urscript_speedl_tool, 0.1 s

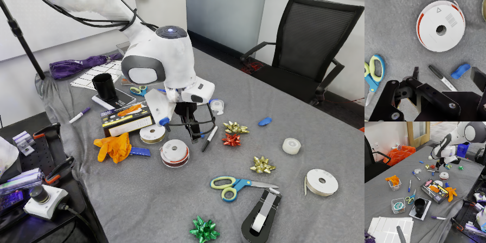R -4 518 508, 9 100 4, -33 -1 94, 88. Camera 611, -4 67 74, 100 6 0

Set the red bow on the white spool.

speedl(in_tool([-0.249, -0.082, 0.007, -0.13, -0.24, -1.01]), a=5)
rq_move(0)
